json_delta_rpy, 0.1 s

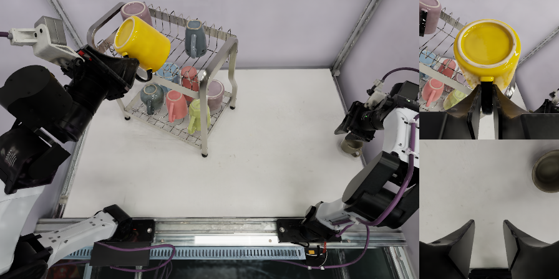R 289 -434 159, 50 7 -86, -34 -90 -27, 39. L 251 174 510, 96 -27 3, -25 -82 52, 13. Camera -126 2 848, 50 2 -87, 0 -100 -2

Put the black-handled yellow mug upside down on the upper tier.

{"right": {"position": {"x": 2.9, "y": -8.8, "z": -4.1}, "rotation": {"roll": -2.4, "pitch": 1.0, "yaw": -0.2}, "grip": 0.44}, "left": {"position": {"x": 10.8, "y": 9.6, "z": 3.9}, "rotation": {"roll": 1.5, "pitch": -1.0, "yaw": 1.4}, "grip": 0.00}}
